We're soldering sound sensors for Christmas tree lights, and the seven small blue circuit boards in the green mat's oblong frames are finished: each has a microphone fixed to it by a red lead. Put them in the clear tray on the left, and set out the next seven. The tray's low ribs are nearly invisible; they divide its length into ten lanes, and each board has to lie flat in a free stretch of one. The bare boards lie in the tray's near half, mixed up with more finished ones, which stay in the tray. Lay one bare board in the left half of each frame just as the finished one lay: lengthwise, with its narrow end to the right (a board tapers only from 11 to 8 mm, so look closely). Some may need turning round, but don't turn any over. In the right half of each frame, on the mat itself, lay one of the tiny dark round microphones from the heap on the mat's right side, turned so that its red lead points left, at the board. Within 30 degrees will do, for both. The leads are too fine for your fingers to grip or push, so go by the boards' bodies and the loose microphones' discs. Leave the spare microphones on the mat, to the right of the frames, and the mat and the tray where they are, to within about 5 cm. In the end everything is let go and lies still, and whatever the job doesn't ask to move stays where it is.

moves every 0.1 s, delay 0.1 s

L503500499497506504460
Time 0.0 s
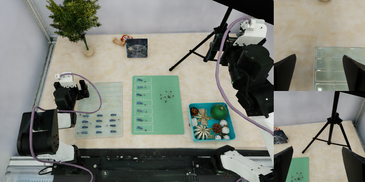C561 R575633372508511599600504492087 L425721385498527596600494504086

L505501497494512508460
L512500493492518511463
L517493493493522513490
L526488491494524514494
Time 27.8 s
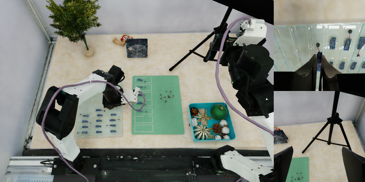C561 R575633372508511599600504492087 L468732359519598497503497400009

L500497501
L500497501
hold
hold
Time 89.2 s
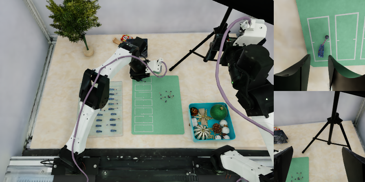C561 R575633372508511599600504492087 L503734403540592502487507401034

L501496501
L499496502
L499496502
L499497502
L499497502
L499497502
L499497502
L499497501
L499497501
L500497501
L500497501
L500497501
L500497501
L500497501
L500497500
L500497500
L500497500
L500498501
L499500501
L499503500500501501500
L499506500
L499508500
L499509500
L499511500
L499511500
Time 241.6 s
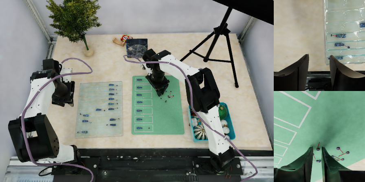C561 R528738381498600503585500552015 L420714356501597524600499498039

hold
hold
hold
hold
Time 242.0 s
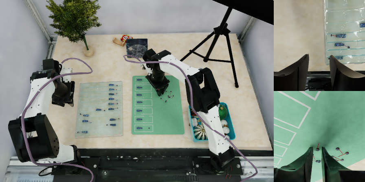C561 R528738381498600504585500552015 L420714356501597524600499498039

hold
R499500500499500500485
R499500500500500500485
R499499500500500500492
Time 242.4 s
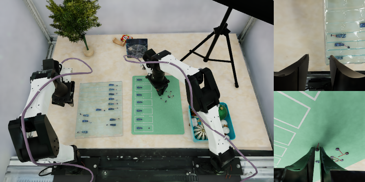C561 R528738381498600504585500553007 L420714356501597524600499498039

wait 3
R499493501
R498487502
R498480502
R498474502
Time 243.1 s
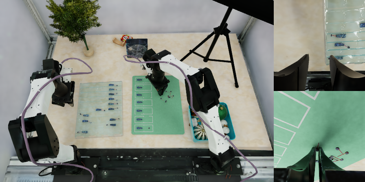C561 R528738381499600503585500553005 L420714356501597524600499498039

R498470499501493501496
R498468496501485501496
R496472491501478501496
R492474488502474502496
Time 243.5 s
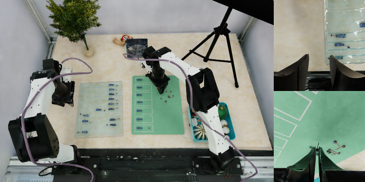C561 R529734381500600501582499558005 L420714356501597524600499498039

R486475481503471503496
R483474475503470503496
R481474467503470504496
R478475464504471505496
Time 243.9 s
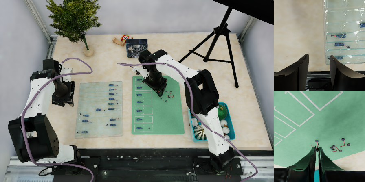C561 R527732375501600499564500577005 L420714356501597524600499498039

R477479461503473505496
R475481461504475505496
R478483469504480505496
R479486469503479505496
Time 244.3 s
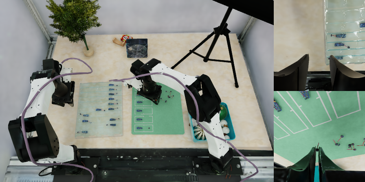C561 R521730362501600498542501591005 L420714356501597524600499498039

R479487468503478505496
R480488468503475506496
R479488468503473506496
R481487475503473506496
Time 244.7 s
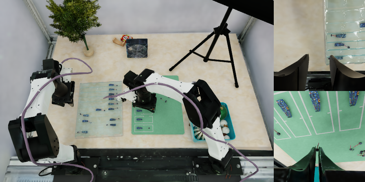C561 R516731352501600498521502598005 L420714356501597524600499498039

R484487481502473506496
R488488487502473506496
R492489490501472505496
R494495494502480505496
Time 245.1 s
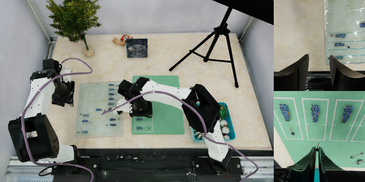C561 R512731346501600497495503600005 L420714356501597524600499498039

R494499497502487506496
R494502498502493506496
R494501499502496506496
R492499499502497506496
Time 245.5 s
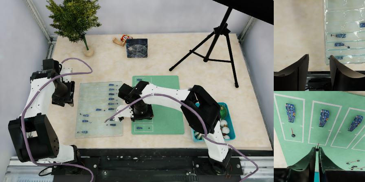C561 R513735345501600497483503598005 L420714356501597524600499498039

R493497499501498505496
R494497498501498505496
R495499497501499504496
R496499497500499504496
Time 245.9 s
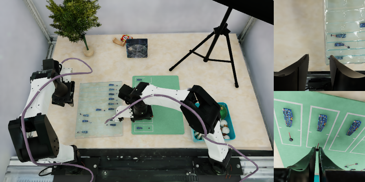C561 R512736346499600498482502598005 L420714356501597524600499498039

R496499497500499503496
R496498497500499503496
R497499497500499503496
R497499496
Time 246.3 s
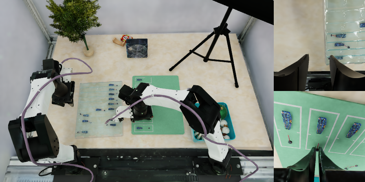C561 R511737346498600499481501598005 L420714356501597524600499498039

R498499496
R497497496
R497497496
R498497496
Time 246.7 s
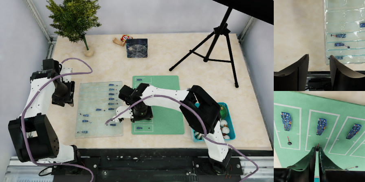C561 R511738346498600499481501598005 L420714356501597524600499498039

R498497496
R498496497
R497495498
R497494499
R497494500
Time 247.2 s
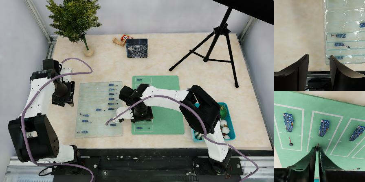C561 R512738345498600497481502598005 L420714356501597524600499498040

R498494500
R499495501
R500497501
hold
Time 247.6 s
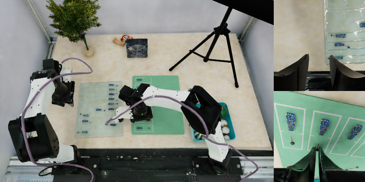C561 R511737345496600498481501598005 L420714356501597524600499498040

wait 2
R502503500
R503505500
R503507500
R502507501
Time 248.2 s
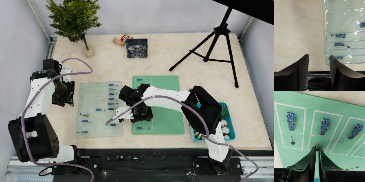C561 R511737345496600498480501598005 L420714356501597524600499498040

R501505502
R500503503
R501502502500500500514
R501502502500500500510
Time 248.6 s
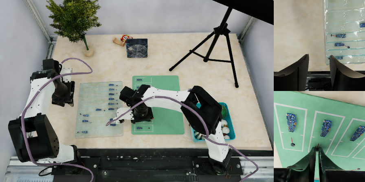C561 R511738344496600498480501598005 L420714356501597524600499498040

R501502502500500500508
R501502502
R501502501
R501502501
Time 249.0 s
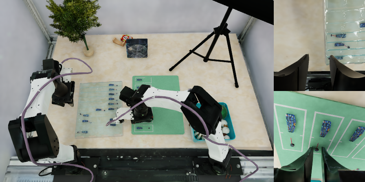C561 R511738345496600498479501598014 L420714356501597524600499498040

R500495501
R499489501500500500500
R499482501
R498475502
R502467513501508501500
R507462524502516502500
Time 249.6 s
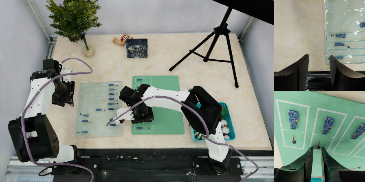C561 R512737344497600497479502598014 L420714356501597524600499498040

R515467535501520502500
R521476540501522501500
R523483540500521500500
R515489526499515499500
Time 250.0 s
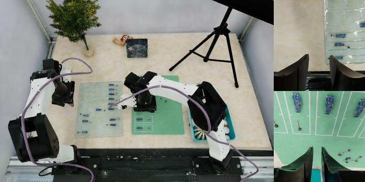C561 R516729355495600500495500600014 L420714356501597524600499498040

R514495527499515499500
R515502529498515498500
R518506533497517497500
R516506528497515497500
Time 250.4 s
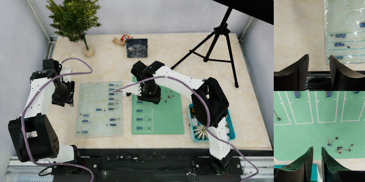C561 R521726365494600502509499600014 L420714356501597524600499498040

R514504524498517498500
R511502519498517498500
R508501518498517498500
R505503513498514498500
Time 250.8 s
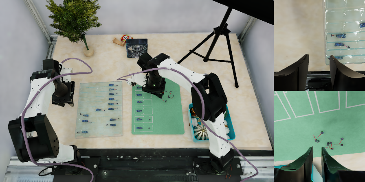C561 R526727373494600502523500597014 L420714356501597524600499498040

R505509506498510498500
R503513501498506498500
R501515500498504498500
R500518499498504498500
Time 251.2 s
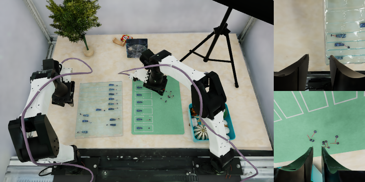C561 R528727376494600502530500595014 L420714356501597524600499498040

R500520499498504498500
R500522498498504498500
R500522499498503498500
R500519499498503498500
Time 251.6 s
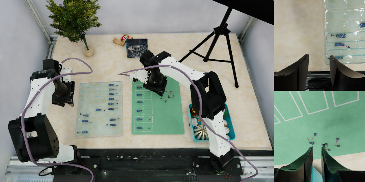C561 R528729375494600502530500595014 L420714356501597524600499498040

R500516500498503498500
R501513499498503498500
R501512499498503498500
R501512498498503498500
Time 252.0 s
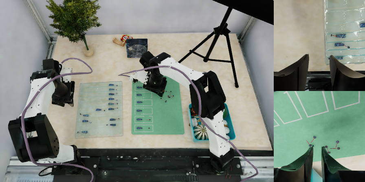C561 R528731376494600503530499595014 L420714356501597524600499498040

R501512498498503498500
R501511498498503498500
R501507499498502498500
R501503500
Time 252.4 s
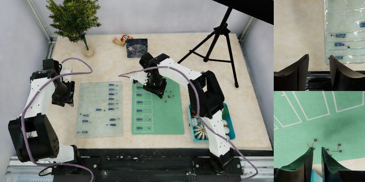C561 R528733375495600501532501595014 L420714356501597524600499498040

hold
R500496501
R500496501
R500496501
R500496502
R500496502
R500496502
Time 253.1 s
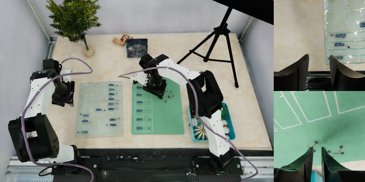C561 R528735375496600500533502594014 L420714356501597524600499498040

R499497502
R499497502
R499498502
R499498501
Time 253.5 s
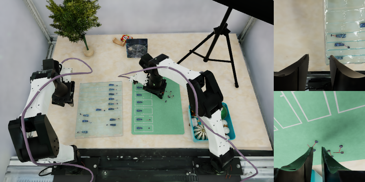C561 R528734375496600500533502594014 L420714356501597524600499498040

hold
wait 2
R499503499501502500500
R498506499501504500500
R497508498501506500500
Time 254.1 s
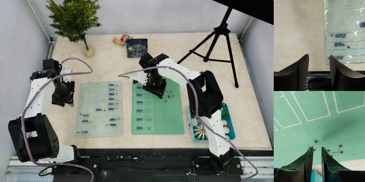C561 R528734375496600500533501594014 L420714356501597524600499498040

R497511498501505500500
R498513497500504500500
R499514496
R500515494
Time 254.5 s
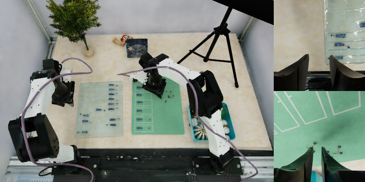C561 R527734376495600502537500593014 L420714356501597524600499498040

R501515494
R501515494
R501513494
R501513494
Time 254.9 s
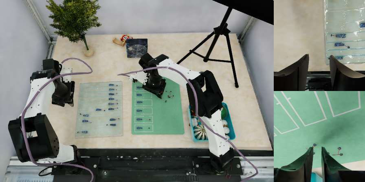C561 R527735376495600503538500593014 L420714356501597524600499498040

R501513493
R501513493
R501511494
R500508496
